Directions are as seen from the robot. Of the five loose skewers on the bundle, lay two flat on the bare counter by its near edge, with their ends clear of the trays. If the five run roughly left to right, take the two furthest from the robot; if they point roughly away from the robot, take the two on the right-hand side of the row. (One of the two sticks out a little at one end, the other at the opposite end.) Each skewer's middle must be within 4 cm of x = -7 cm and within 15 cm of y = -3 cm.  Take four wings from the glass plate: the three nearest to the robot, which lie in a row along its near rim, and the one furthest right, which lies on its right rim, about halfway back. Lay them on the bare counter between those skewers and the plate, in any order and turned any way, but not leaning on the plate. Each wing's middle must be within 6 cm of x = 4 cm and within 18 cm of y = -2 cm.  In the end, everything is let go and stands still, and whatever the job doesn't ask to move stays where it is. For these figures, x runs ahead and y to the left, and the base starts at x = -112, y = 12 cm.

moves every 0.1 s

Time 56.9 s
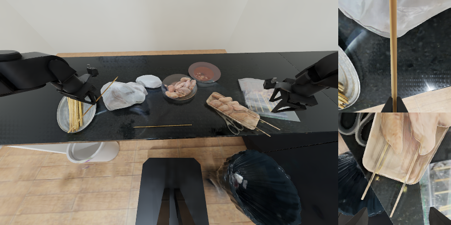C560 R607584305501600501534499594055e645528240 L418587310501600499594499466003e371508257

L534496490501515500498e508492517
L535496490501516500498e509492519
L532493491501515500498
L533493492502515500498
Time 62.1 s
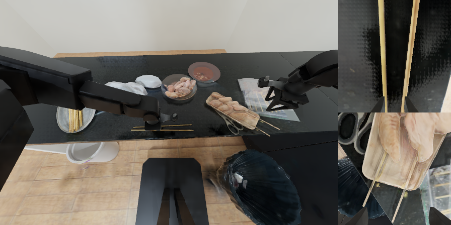C560 R602586308501600500536499593055e643529244 L481615295498600500506500400017e411533303

R467502508499496502500 L502469495500503498500
R468504510e492497528 L496467490498502499500
R461502513500496500500 L495460495e490463497
R460503512499496500500 L487465495e485462493
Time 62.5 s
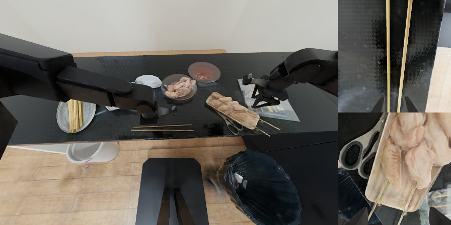C560 R590587312500600499536501593055e640529255 L479602296500600500506500400017e407523301

R459505512499497501500 L476472495500503500500
R461503512499497501500 L469479490
R462503512 L467485492
R463503513 L468489492
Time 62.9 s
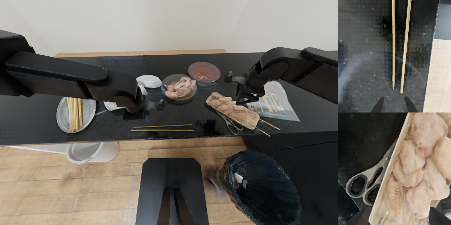C560 R576589317499600497535503594055e634531267 L467594296499600500505500400017e396514293

R463503513 L465492492
R464503514499498500500e479496533 L466492493
R465503515e477494533 L466492495
R468503517 L466493496
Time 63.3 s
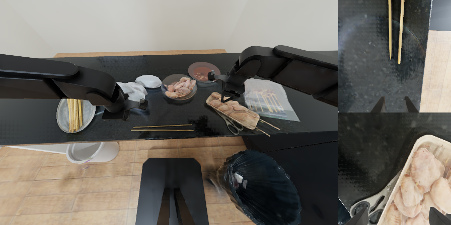C560 R563591322499600497533503594055e627531278 L455592294500600499504499400017e385510281

R467505515 L465493497
R466505515499500501500 L464493498
R467505515e472488530 L464494501
R468504517499500500500e470483531 L464495502
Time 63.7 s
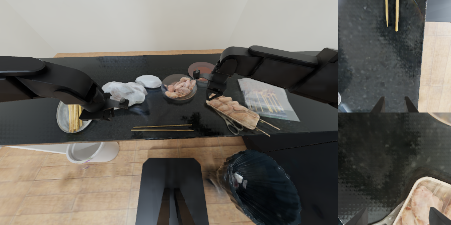C560 R547593327497600496533505594055e616532290 L439588293500600499502499400017e375507265

R470501517 L464494502
R466504516498501500500 L463494502e485502465
R466507514e466491525 L463494502e487503466
R467506516e464486525 L465494503
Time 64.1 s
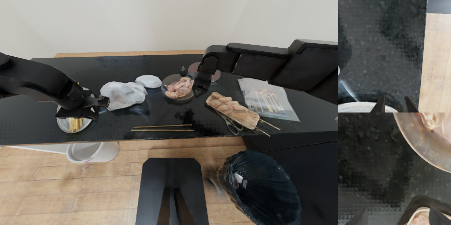C560 R534595332497600493532507594055e604530300 L424586293500600498502498400017e369507251

R470502518 L465496501
R467502517499501500500 L465493504
R467506515 L465491506
R467506516e460487518 L466492505
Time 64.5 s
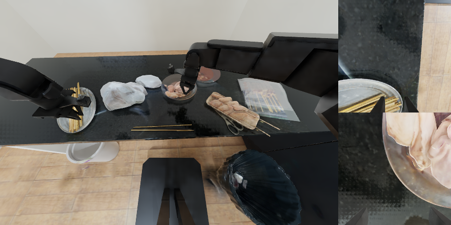C560 R522596338497600493532507594055e592528307 L412584292500600497502497400017e367507242

R467506515e457483517 L480495504
R472502520501500497500 L493497504
R472501518 L502497502
R482503512 L502497502
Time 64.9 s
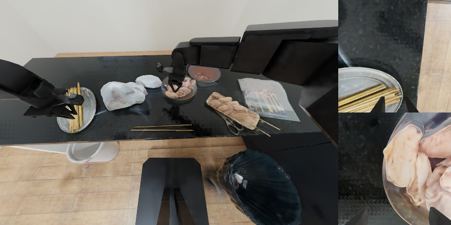C560 R508598344497600493532508594055e576525312 L406584293500600498505498400017e366507239

R486506508499501500500e476490505 L503497502
R487507508e475489505 L503498502
R491505511501500497500 L503498501
R489502509 L502499501
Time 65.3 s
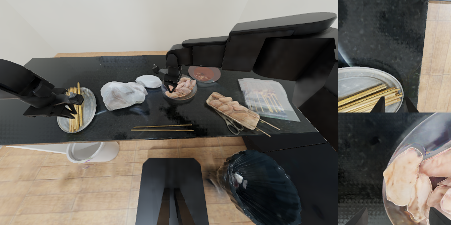C560 R503601345497600491532510594055e568523314 L406583293500600498505498400017e366507239

R492503507 L502499501
R494503504e486493502
R496505502e488492502
R500505504
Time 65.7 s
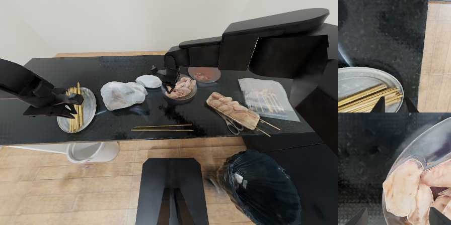C560 R501603346497599490532511594055e564522315 L406583293500600498504498400017e366507239

R499503505
R498505503
R498506501
R498504500
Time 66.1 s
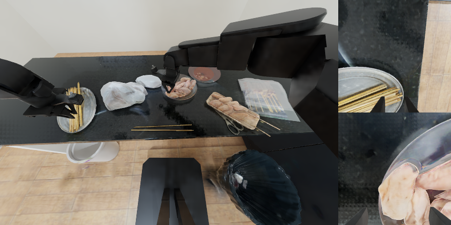C560 R500603347496600491533510594055e563522315 L406583293500600498504498400017e366507239

R499504500e494497501
R500504500e494497501
hold
R498497502
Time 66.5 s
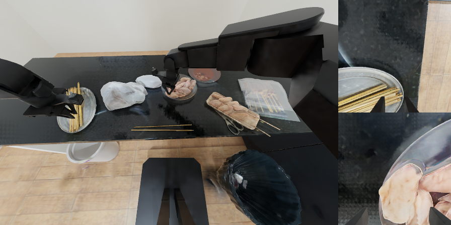C560 R501606346497599490532510594055e562522315 L406583293500600498504498400017e366507239

R498497502
R498497502
R500498502
hold
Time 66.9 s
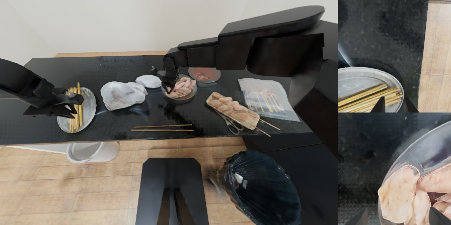C560 R500605347497600491533510594055e562522315 L406583293500600498504498400017e366507239

hold
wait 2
R501502499
R501505498
R501507496
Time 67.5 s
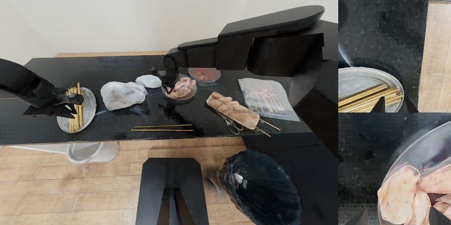C560 R500605347496600491533510594055e562522315 L406583293500600498504498400017e366507239

R502509495
R502510494
R502511493
R503514492
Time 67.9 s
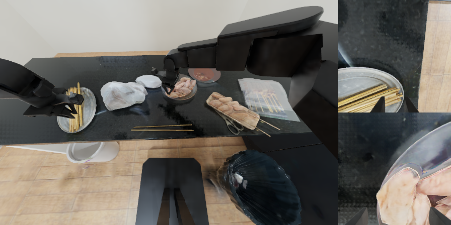C560 R500606347496600491533510594055e562522315 L406583293500600498504498400017e366507239

R504514492
R504514493
R503513495e497505500
R503512496e497504500
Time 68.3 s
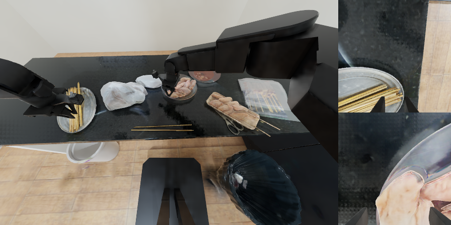C560 R501610346496600491533509594055e561524315 L406583293500600498504498400017e366507239

R502510496
R499508497
R500509496
R500509495
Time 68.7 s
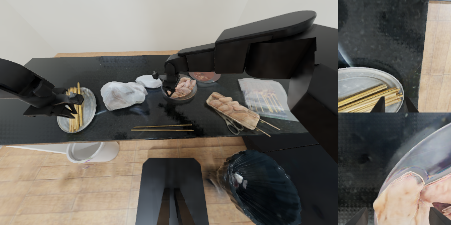C560 R501611346496600492533509594055e561524315 L406583293500600498504498400017e366507239

R500508495
R500507496
R500506496
R500506496
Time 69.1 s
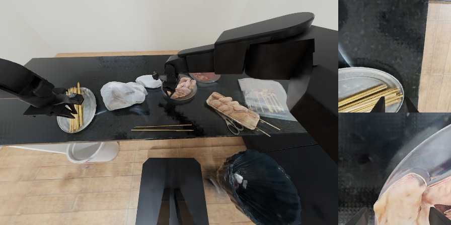C560 R501612345496600491533510594055e561525315 L406583293500600498504498400017e366507239

R500505496
R500502498
hold
R500501499499500499495
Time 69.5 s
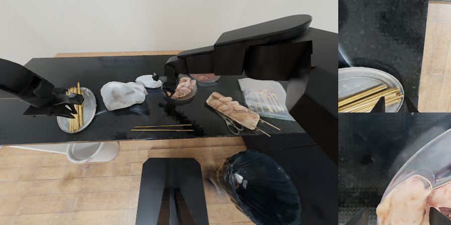C560 R501613345496599490533510594053e561525315 L406583293500600498504498400017e366507239

R500501499499500499495
R499500500500500500490
R500500499500500500490
R501500499500500500490
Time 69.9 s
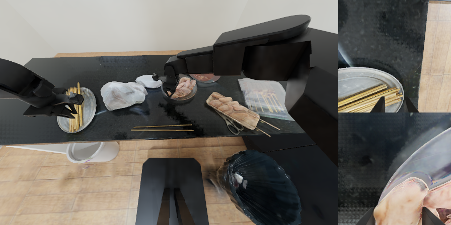C560 R501613345497599490533510594040e560525315 L406583293500600498504498400017e366507239

R500500499499500500490
R501500499500500500490
R500500499500500500490
R501500499499500500490
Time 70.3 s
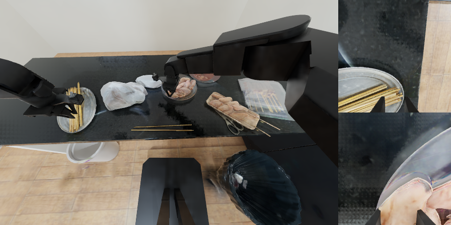C560 R501613345497599490533510594029e560525315 L406583293500600498504498400017e366507239

R501500501500500500490
R500500500500500500495
R500500499500500500495
R500500500500500500495
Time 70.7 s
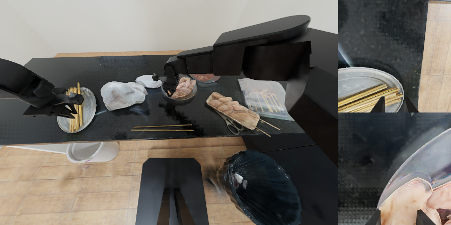C560 R501613345497599490533510594029e560525315 L406583293500600498504498400017e366507239

R501500500500500500505
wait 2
R501495502
R501491504
R500480504
R500471504
R490467493503496501500
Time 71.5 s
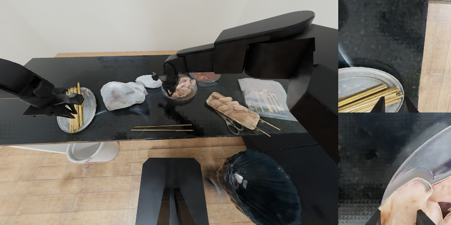C560 R501609344499599490532510594029e560523315 L406583293500600498504498400017e366507239

R485467485505493502500
R486476483504493502500
R485485479504492501500
R483490477505491500500
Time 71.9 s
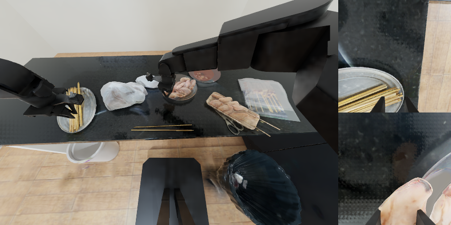C560 R496604336500600494525506597029e561519315 L406583293500600498504498400017e366507239

R478490470505489501500
R482490479504492501500
R481491475504490500500
R480493475506490500500
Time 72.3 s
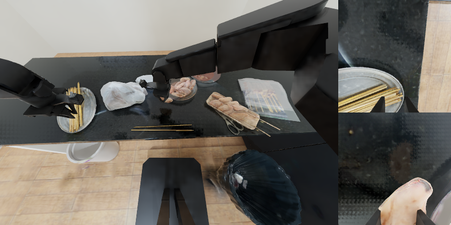C560 R491604329500600498518502598029e559518315 L406583293500600498504498400017e366507239

R475493466505488500500
R481493475503491500500
R486505483504491500500
R491515492506492500500
